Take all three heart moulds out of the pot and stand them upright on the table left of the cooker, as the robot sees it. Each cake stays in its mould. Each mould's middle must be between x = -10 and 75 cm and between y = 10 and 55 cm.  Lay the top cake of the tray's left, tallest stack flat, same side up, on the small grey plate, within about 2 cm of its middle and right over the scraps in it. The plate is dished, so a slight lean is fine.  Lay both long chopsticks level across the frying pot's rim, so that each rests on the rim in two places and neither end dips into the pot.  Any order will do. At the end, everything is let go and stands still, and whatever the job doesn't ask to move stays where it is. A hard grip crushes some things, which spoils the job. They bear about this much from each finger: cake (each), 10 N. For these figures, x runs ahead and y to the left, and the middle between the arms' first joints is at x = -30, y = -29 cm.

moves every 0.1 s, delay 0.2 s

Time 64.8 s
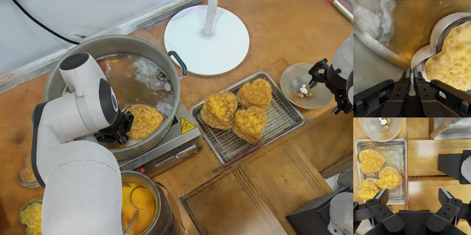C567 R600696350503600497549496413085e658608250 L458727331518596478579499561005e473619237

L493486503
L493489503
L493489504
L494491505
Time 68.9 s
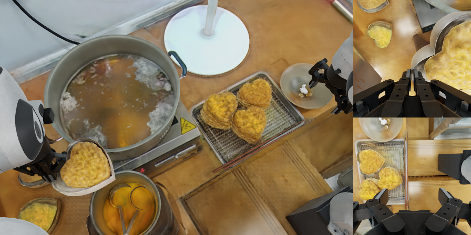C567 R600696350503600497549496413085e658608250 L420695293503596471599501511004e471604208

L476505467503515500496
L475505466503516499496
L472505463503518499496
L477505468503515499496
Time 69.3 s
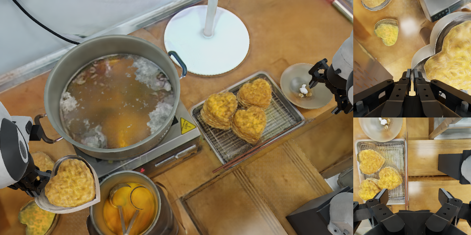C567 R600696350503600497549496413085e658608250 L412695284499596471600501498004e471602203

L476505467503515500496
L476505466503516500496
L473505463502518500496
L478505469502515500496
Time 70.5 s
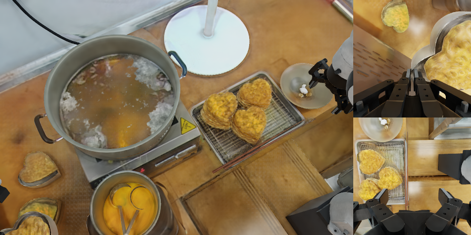C567 R600696350503600497549496413085e658608250 L388703258489596474592500460004e471601191

L497542492501508500496
L499545496501507500496
L500550499501506501496
L500544499500505500496
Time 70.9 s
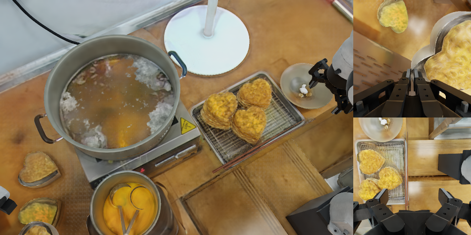C567 R600696350503600497549496413085e658608250 L388714256488596476589500455004e470601193

L500546498500504500496
L499547498500504500496
L499551499501504501496
L499543498500503501496
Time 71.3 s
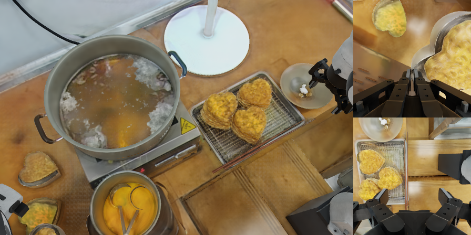C567 R600696350503600497549496413085e658608250 L388724256487596476588499452004e467602198

L500545497500503500496
L500547498
L500551499501503501496
L500544498
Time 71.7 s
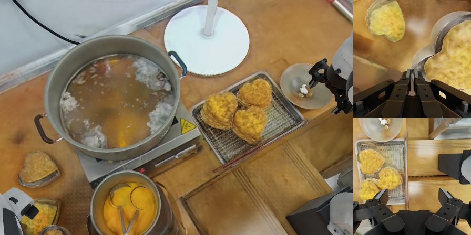C567 R600696350503600497549496413085e658608250 L389736256487596476586499450004e464604205

L501546498
L501548498500502500496
L501552499
L501544499
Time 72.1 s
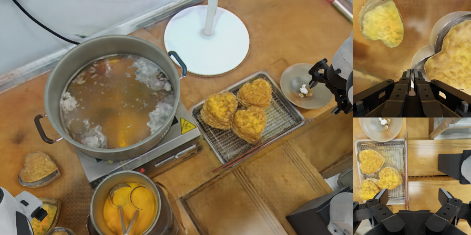C567 R600696350503600497549496413085e658608250 L389749256486596476585499448004e460608213

L501547499
L500548501
L499551502
L498545502
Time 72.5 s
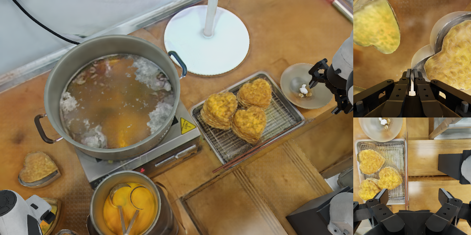C567 R600696350503600497549496413085e658608250 L390761256485596475584499446004e456613222

L498543502
L498538503
L498534503
L499531503
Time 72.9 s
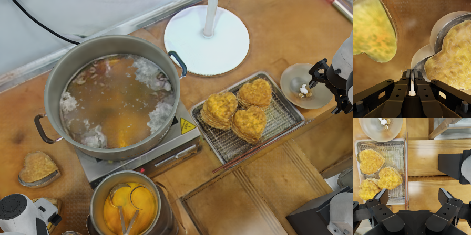C567 R600696350503600497549496413085e658608250 L390772255485596475584499446004e452619229

L499524503
L500521502
L500518502
L501517502503499500496
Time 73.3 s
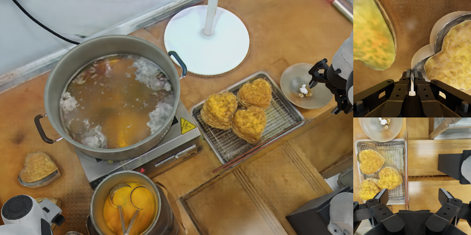C567 R600696350503600497549496413085e658608250 L389779256485595474584499445004e449624234

L501514502503499500496
L501514501
L501514501
L501515501
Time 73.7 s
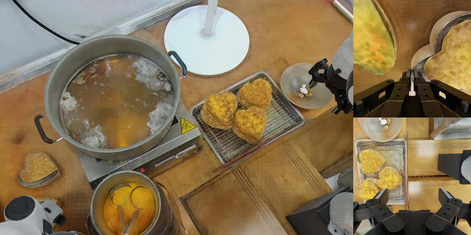C567 R600696350503600497549496413085e658608250 L389782256484596475584500445004e448626236

L501515501
L501512501
L502510501
L502508501
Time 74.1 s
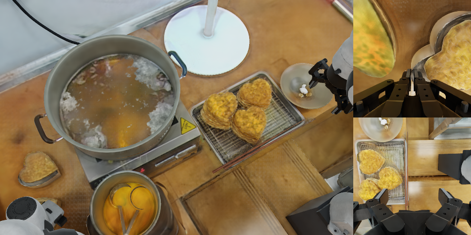C567 R600696350503600497549496413085e658608250 L389784256484596475583500445004e448628237

L502507501
L502506501
L502506501
L502505500
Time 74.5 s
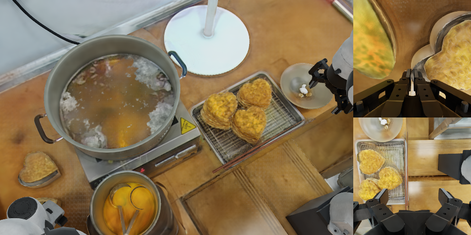C567 R600696350503600497549496413085e658608250 L389785256484596476584500445004e447629238

L501503499
hold
hold
hold
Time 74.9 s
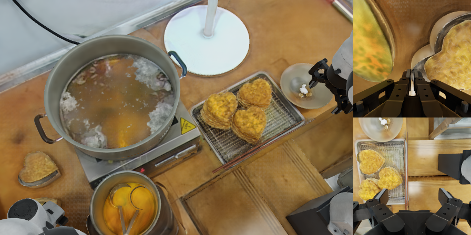C567 R600696350503600497549496413085e658608250 L390787256485596477584500446004e446630238

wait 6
R494513498500500500460 L500498500500500499514
R488527495500500500460 L500498500500500499506
R487527496500500500463 L500498500500500499506
R482536494500500501472 L502492501
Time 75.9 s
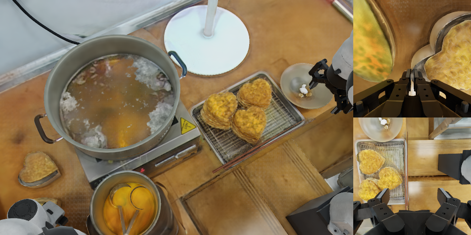C567 R600697349503600497550496413077e658608250 L390787256485596477584501446009e446630238

R478541493500501501481 L503485502
R475546492500501502490 L505479503
R479538493 L506481501
R479539493 L507479500
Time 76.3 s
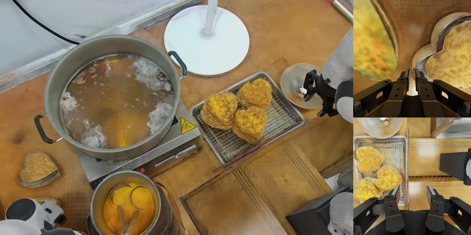C567 R597706348503600498551497414045e656607252 L389785257485596478584501446010e446628237

R478541493 L509478498
R475546492501502501500 L510476497
R479538493 L510481496
R479540492 L510474495501500498500
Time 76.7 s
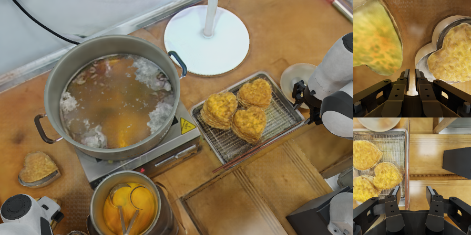C567 R592716346502600498551497414045e653604258 L388779259485596478584501446010e448625234

R478541492 L509467494502500497500
R475546492 L509460492503500495500
R479539492 L508466492503500496500
R479541492499502502500 L508461491504499495500
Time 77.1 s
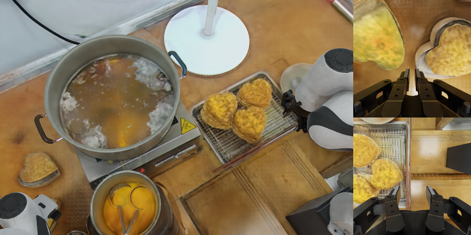C567 R587726345502600500551498414045e648602265 L389772260485597480584502446010e450620229

R477543492 L508458490504499495500
R476548491 L509454491505500494500
R480540491 L509463491504500496500
R479542490 L510461491504500496530
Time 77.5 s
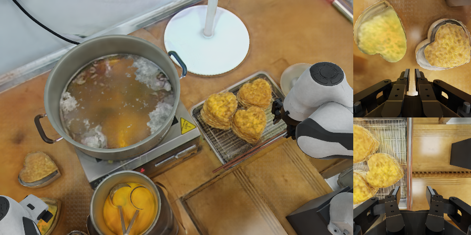C567 R582738343501600500551500414045e640600275 L388759260489598485584501446010e454613219

R478544491 L511460491504499495530
R475547492 L511455492505499494527
R478539493500501501500 L507463491504499496519
R500500500 L500500500500500500510
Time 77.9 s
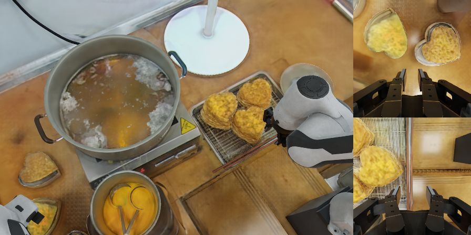C567 R578747340501600500550500413045e633601283 L389750260492599490584501446025e457608212

R500500500 L500500500500500500500
R501493502
R502496500
R503499498
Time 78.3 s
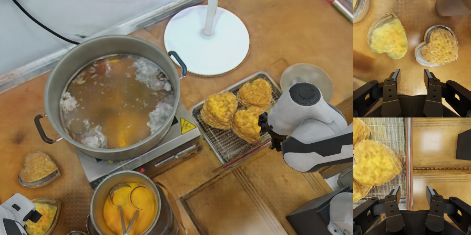C567 R576752340500600500549500413045e628602289 L389747261493599491584501446040e459607209

R503499498
R503499498
R503499498
R503499498 L510490504501496499500
R503499498 L518480508502492499500
R502499499 L528469511503488498500
L535461512503486498500
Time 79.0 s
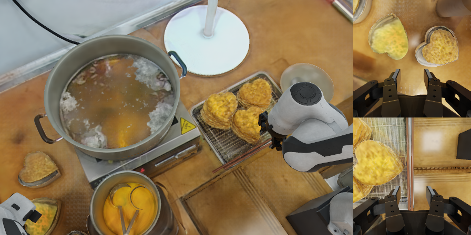C567 R576752340500600500549500413045e629601289 L390746262493599492585502447040e460606208

L537455509503483498500
L536452505503481498500
L532447499503478498500
L528444495503476498500
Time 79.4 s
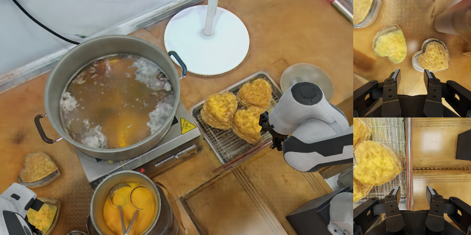C567 R576751339500600500549500413045e629601288 L396736267495600495591502458040e465603202

L524442492503475498500
L522441491502474498500
L520442491502474498500
L517442492501474498500
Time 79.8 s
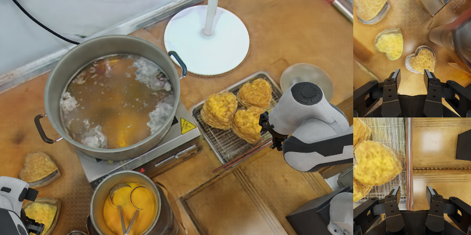C567 R576751339500600500549500413045e629601288 L403720268498600498598502478040e474601191

L514447493501476499500
L511452494501477499500
L508469495500484499500
L505484495499490499500
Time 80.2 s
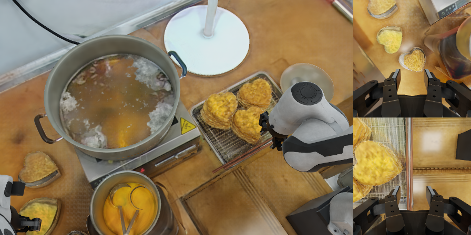C567 R576751339500600500549500413045e629601288 L407703266499600500600501501040e481600180

L502496496498494499500
L501501497498495499500
L500502497498496499500
L500502498498496499500
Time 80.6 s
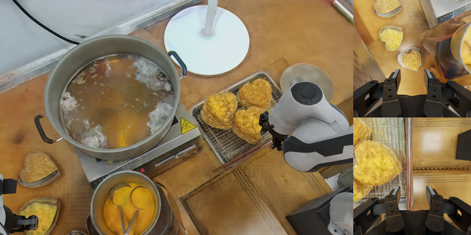C567 R576751339500600500549500413045e629601288 L409696266500600502600500509040e484601176

L500502498498497500500
hold
hold
hold
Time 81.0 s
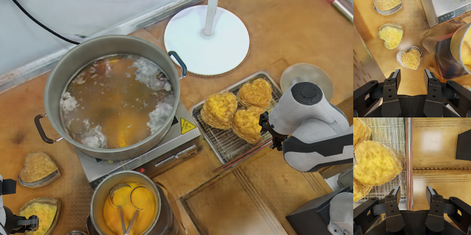C567 R576751339500600500549500413045e629601288 L409697265500600501599500512040e484601177

L498500500
L498499500
L498499500
hold
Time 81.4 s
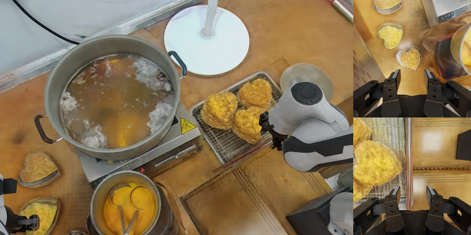C567 R576751339500600500549500413045e629601288 L409697265500600500599500513040e484601177

hold
R496515498
R493530497
R491535497
R487545497
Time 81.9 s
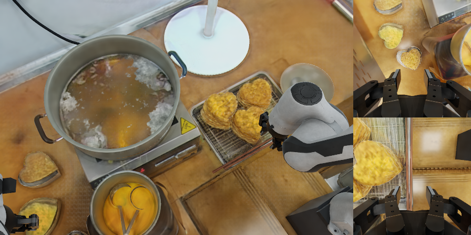C567 R576752339500600500550499413045e628602289 L409697265500600500599500513040e484601177

R485547498
R483545500500501501500
R484538501
R485533502
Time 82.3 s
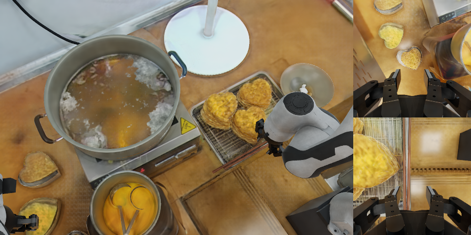C567 R576762337501600500551499414045e622605299 L409697265500600500599500513040e484601177

R486528502
R487524502
R489519502
R490516501
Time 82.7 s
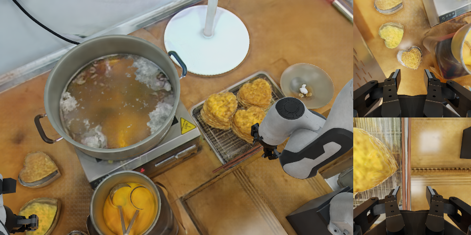C567 R574771337502600498551498414045e614610308 L409697265500600500599500513040e484601177

R491514502
R491514502
R492514502
R492515502
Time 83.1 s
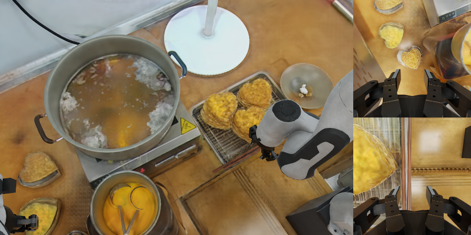C567 R573774337502600498550497414045e610612311 L409697265500600500599500513040e484601177

R492512501
R492509501
R492507501
R492505502
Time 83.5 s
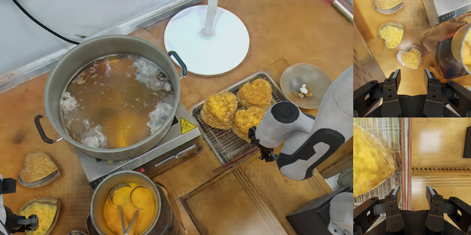C567 R573777337502600498550497414045e608614313 L409697265500600500599500513040e484601177

R492504502
R494504501
R496503500
R498502500
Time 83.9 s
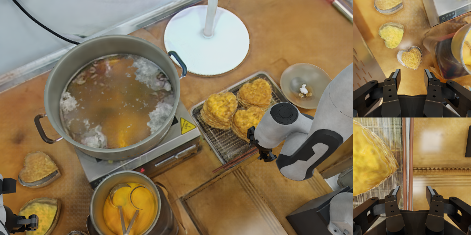C567 R572778337501600499550499414045e607615313 L409697265500600500599500513040e484601177

hold
hold
hold
hold
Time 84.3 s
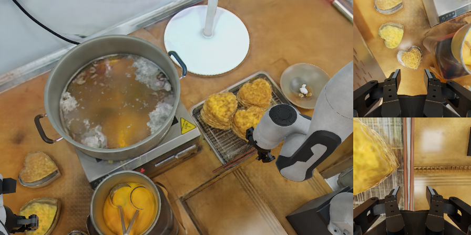C567 R571779337500600499550499413045e605616314 L409697265500600500599500513040e484601177

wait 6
R494501497
R488503495
R488509495
R490514496
R495518497
R498517500
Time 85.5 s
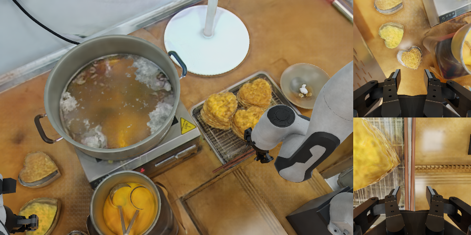C567 R569779336500600500551500414045e604617313 L409697265500600500599500513040e484601177

R499516501
R499515502
R498513501
R498513501
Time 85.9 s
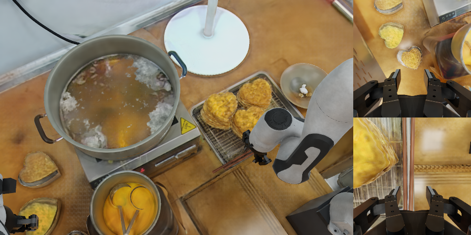C567 R569782336500600499551499414045e601619315 L409697265500600500599500513040e484601177

R498514501
R498512501
R498510501
R498507501
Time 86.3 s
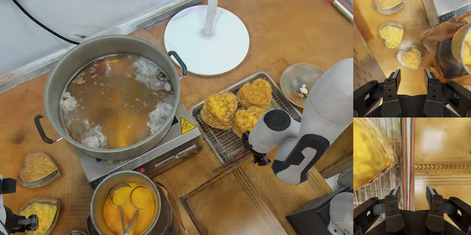C567 R569785336500600499551499414045e599621316 L409697265500600500599500513040e484601177

R498505501
R498504501
R499504501
R499503500
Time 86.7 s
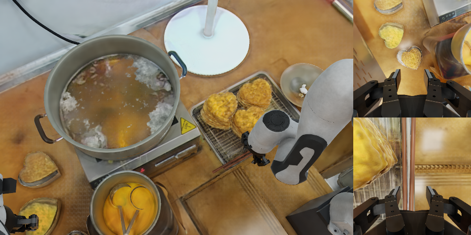C567 R568786336500600499551499414045e598622316 L409697265500600500599500513040e484601177

R499503500
hold
hold
hold
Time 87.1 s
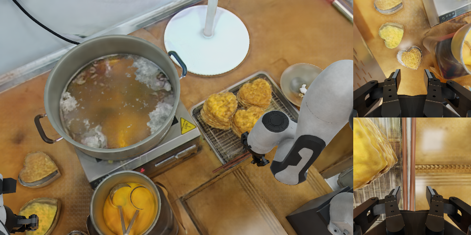C567 R568787336500600499550499414045e597623317 L409697265500600500599500513040e484601177

hold
hold
R501499500500500500460
R501499500500500500460
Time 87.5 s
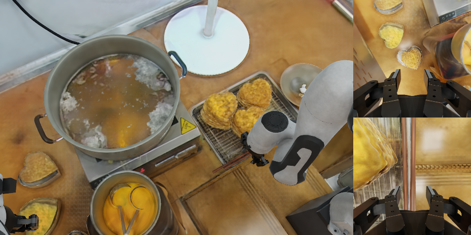C567 R568787336500600500550499413045e597623317 L409697265500600500599500513040e484601177

R501499500500499500460
R501499500500499500468
R501499500500499500477
R501499500500499500484
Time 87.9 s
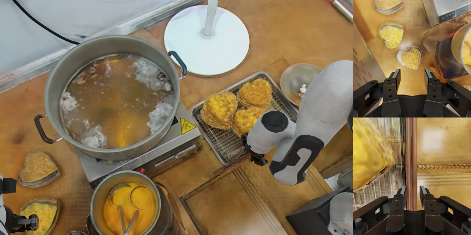C567 R568787336500600500549499413020e597623317 L409697265500600500599500513040e484601177

R501499500500499500484
R501499500500499500485
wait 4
R500490500
R500480500
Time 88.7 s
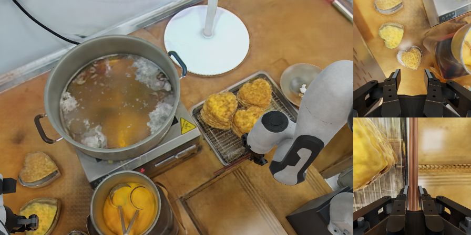C567 R568787336500600500550500413015e597623316 L409697265500600500599500513040e484601177

R500463500
R501448499
R504436498
R507428498
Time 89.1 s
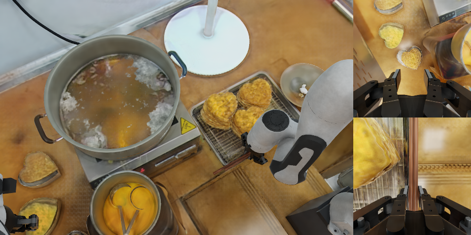C567 R567784336499600500551500414015e600620315 L409697265500600500599500513040e484601177

R510443498
R512462498
R512480497
R511492496499502497490
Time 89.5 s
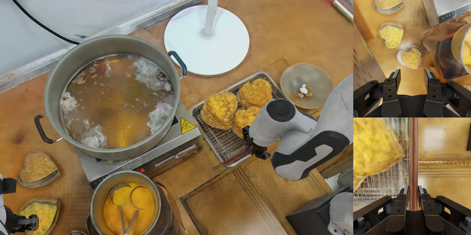C567 R565768337498600500551501414015e612610307 L409697265500600500599500513040e484601177

R508497497498502497490
R507498498498502497490
R504497500
R502496501
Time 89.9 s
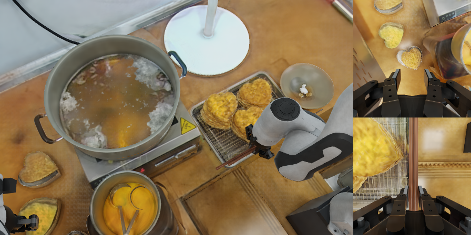C567 R567765336499600500551500414015e616607304 L409697265500600500599500513040e484601177

R500496501
R499497501
hold
hold
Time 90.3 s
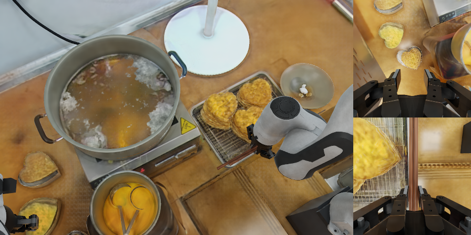C567 R568765336501600499550499413015e617607303 L409697265500600500599500513040e484601177

hold
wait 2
R492488500500498500490
R485475500500496500490
R474455501501493501490
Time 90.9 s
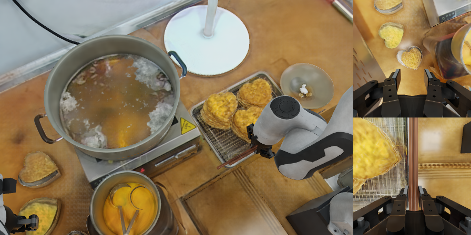C567 R568764336501600499550499413015e618606301 L409697265500600500599500513040e484601177

R466439502502491501490
R463430503502490501490
R463426502502490500490
R463426501501490500490
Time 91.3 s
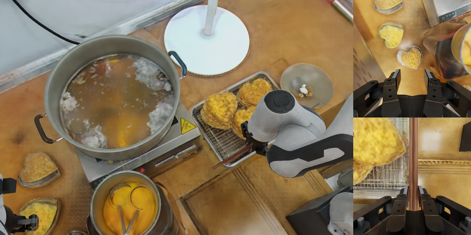C567 R561754335501600498555498416015e622604295 L409697265500600500599500513040e484601177

R463428500501490500490
R459432499501490501490
R457435499500490501490
R450441499500489501490
